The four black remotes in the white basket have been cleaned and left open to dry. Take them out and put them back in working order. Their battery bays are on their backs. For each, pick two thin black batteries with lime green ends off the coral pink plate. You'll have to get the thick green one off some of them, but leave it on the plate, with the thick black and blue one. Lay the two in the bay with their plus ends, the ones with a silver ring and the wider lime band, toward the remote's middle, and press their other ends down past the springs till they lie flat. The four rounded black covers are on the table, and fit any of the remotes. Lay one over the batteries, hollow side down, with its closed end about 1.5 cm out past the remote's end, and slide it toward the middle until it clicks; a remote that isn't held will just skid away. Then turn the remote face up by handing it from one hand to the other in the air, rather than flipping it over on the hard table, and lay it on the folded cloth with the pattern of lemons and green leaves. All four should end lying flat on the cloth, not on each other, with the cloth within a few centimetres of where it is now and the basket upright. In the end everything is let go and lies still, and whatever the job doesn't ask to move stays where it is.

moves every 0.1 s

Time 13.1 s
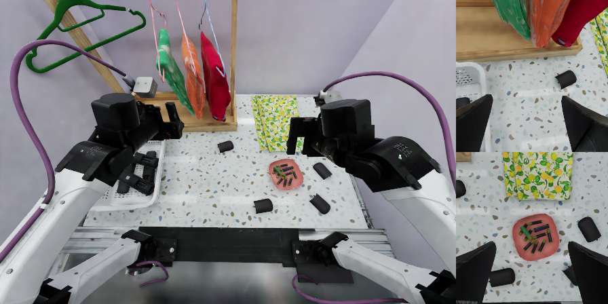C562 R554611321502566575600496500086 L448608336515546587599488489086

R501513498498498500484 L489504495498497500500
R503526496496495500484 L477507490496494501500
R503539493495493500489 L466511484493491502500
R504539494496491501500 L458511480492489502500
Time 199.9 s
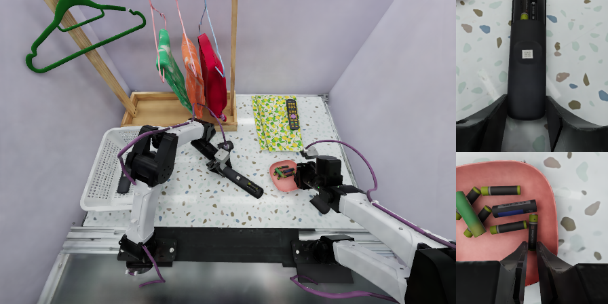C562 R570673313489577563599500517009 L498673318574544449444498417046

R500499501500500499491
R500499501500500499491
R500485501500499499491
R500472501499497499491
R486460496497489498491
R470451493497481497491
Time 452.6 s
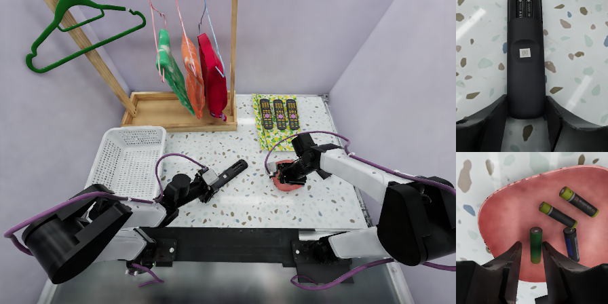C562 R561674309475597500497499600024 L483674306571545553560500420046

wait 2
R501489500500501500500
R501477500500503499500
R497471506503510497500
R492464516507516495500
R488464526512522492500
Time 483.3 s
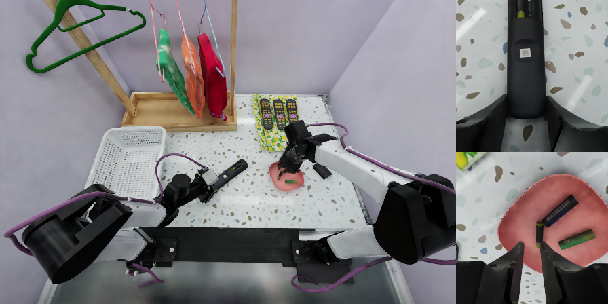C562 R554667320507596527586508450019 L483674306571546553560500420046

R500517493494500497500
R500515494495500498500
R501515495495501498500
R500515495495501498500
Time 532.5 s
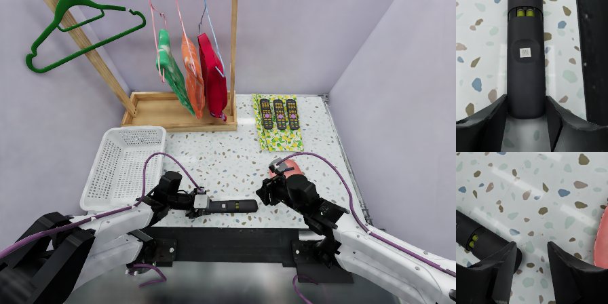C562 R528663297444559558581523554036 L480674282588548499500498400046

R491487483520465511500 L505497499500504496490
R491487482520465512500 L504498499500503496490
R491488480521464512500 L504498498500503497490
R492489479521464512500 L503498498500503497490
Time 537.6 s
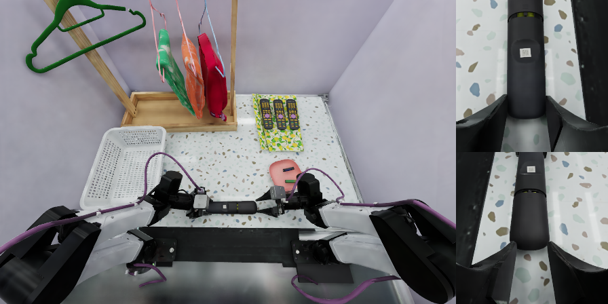C562 R523669282404528499499499600036 L481673282589545497498498400046

R501505496
R502505496
R502505496
R501504497
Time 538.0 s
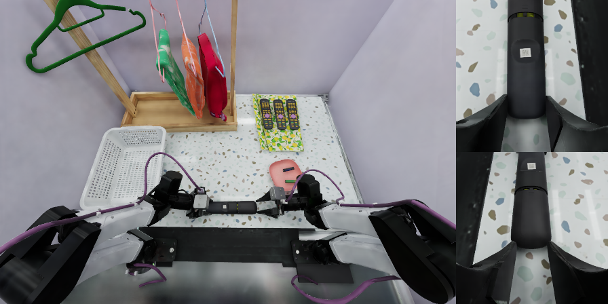C562 R524671282404529500500500600036 L481673282589545497498498400046

R500501498
hold
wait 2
R496496499501498502500 L503498499501502499490
R491493498502495504500 L505496498502503498490
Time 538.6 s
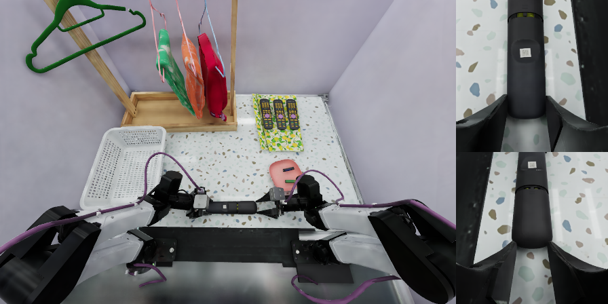C562 R523671281405530500500500600036 L481673282589545497498498400046

R486487496505491507500 L508493497502505496490
R483481494507488509500 L511490495503507494490
R478472491509484513500 L515487493504510492490
R474465487512480516500 L519483490505512490490
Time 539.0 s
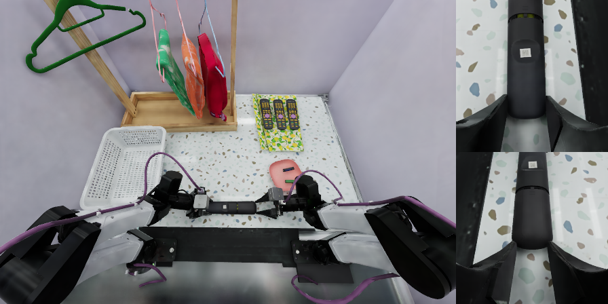C562 R523672281405530500500500600036 L481674282589545497498498400046

R472460485513477518500 L521481489505514489490
R470456483514475520500 L523479488505515488490
R469454482515473521500 L525478487506516487490
R468451481516471522500 L526477486505517486490
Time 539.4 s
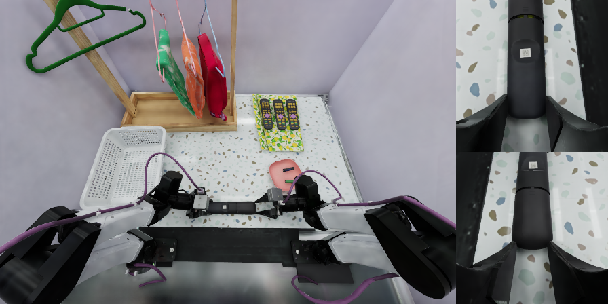C562 R522672281405531499498499600036 L481674281589545496497498400046

R467449480516470523500 L527476485505518485490
R500500500500500500500 L500500500500500500490
R500500500500500500500 L500500500500500500490
R502503502 L497503502
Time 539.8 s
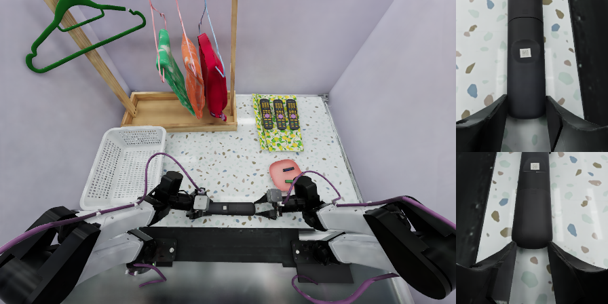C562 R522672280405531498498499600036 L481674281589545496496498400046

R501502502 L498502502
R501502501 L498502501
L499502500
L500502500
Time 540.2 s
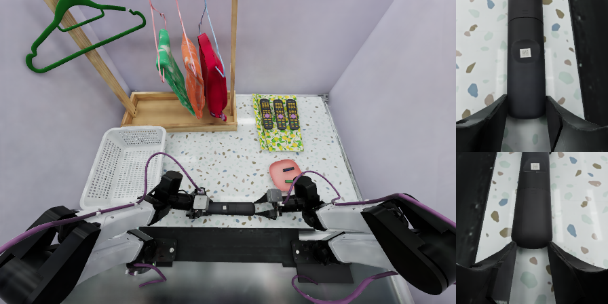C562 R522672280405530498497499600036 L481674281589545495496498400046

L500502500
R510491501 L500502500
R518481500 L500502500
R522473503496504498500 L500502499
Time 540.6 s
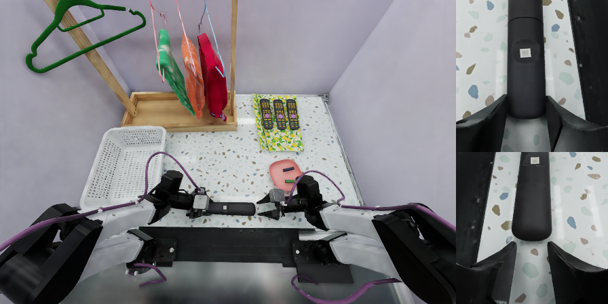C562 R525670281405532500500499600036 L481674281589545494495498400046

R521468505494508497500 L499502499
R519476499486512495500 L499502499
R518483498481516494500 L499502499
R517485503480520494500 L498491500498498500490
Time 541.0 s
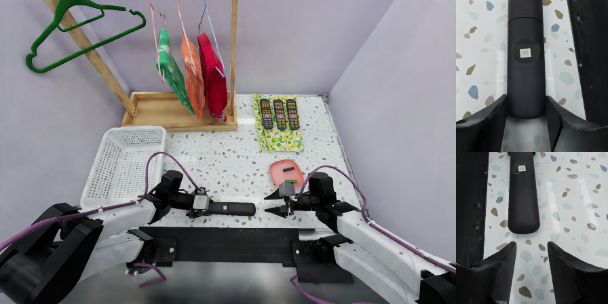C562 R531662282407535509510504599036 L481674281589545494494499400046

R517483509480524495500 L498481500496497499490
R516481514481526497500 L498473503490494495490
R516479517482527499500 L499468507485491491490
R514478518482527502500 L500470507479489488490
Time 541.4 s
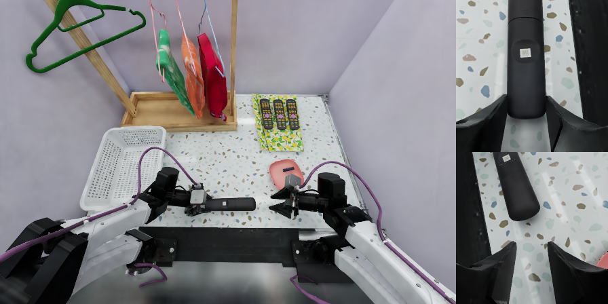C562 R535658285411539523532518593036 L481668284591541498501493400046

R514477520483528504500 L502471505475489487490
R512475521485528506500 L505469506475489485490
R511474523486528507500 L507465511477489484490
R510472525487527509540 L508464514478488484490
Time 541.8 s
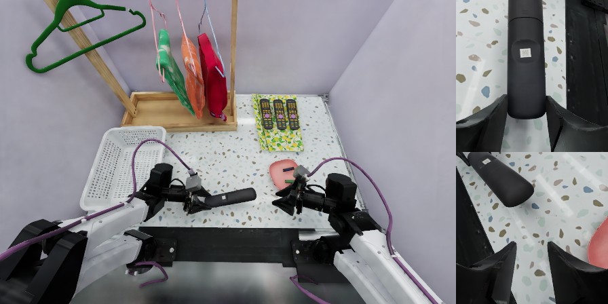C562 R538654288417540538552533579042 L481661286595530502511470405046

R510471527489527511540 L507466515478488484490
R509469530491527513536 L507468515477488484490
R508467531493527514510 L506471515477488484490
R507466532494526515506 L506472514477487485490
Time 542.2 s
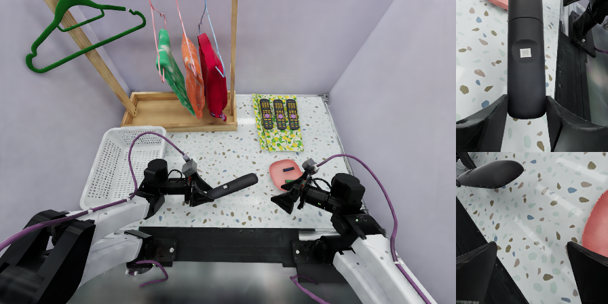C562 R540650293423538551564549560083 L483653291598518508517448416046

R506466533495526516500 L506472515477487485490
R506467534495526518500 L507471517478486485490
R505467534496526519500 L506472520478485485490
R503468533497525520500 L506473522478483486490
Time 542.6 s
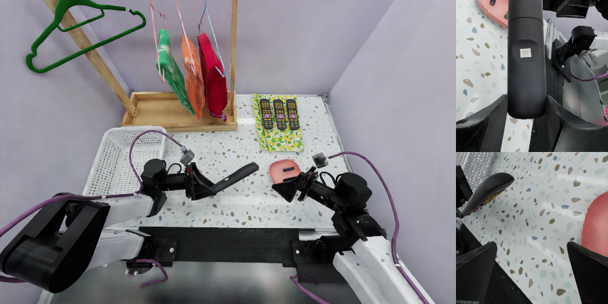C562 R542643300431531565567562541084 L486647295599509514516428432046

R502470532497524521500 L507472524479481486490
R501473530496523522500 L507472525479481486490
R500473529496522523500 L508472527479480485490
R499472529497522524500 L508473528478480485490
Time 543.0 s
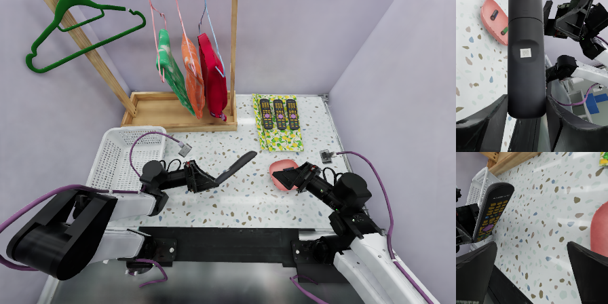C562 R541639307439525575560576523084 L488642299597504524515414452046

R498470529499521525500 L509471529479479485490
R497469528499521526500 L509469531480479485490
R496468528500521527500 L510467532481478484490
R493466525501521528500 L510465534482478484490
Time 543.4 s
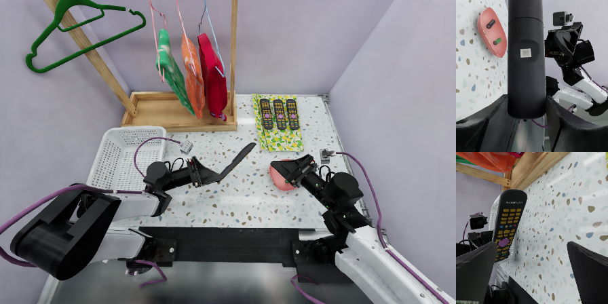C562 R538636313447520582546589508084 L492638303593503536512404476046

R491467522502521528500 L510464533482477483490
R489468517502521529500 L511464532482477483490
R489468514503522530500 L511464530482477484490
R489471511503522531500 L506469526488481487490
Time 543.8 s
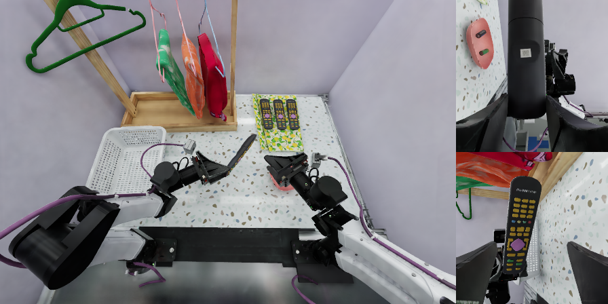C562 R530634315454514588527596499084 L497634307588503547505400497046

R490472510503522532500 L499474523494484490490
R487471511504519526500 L495479519499487493490
R486469512506516521500 L495480515501490494490
R487467512508513516500 L496479513503491495490
